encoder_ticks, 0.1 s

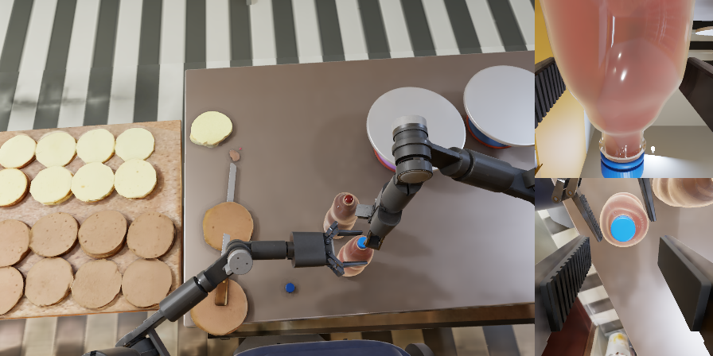R joints -11 72 29 -106 86 117 14, 343 -188 362, 0 0 -100, 94 -34 0, 46. L joints -96 -95 147 -94 -59 39 -123, 342 -197 219, 1 -98 -18, 100 1 0, 73. Camera 67 58 1326, 41 -1 -91, -5 -100 -1
1920,2863,2375,839,3029,3379,2208,46,960,969,3717,975,1372,2489,646,73

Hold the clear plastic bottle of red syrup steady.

1920,2863,2375,839,3029,3379,2208,49,961,968,3718,977,1375,2486,647,75
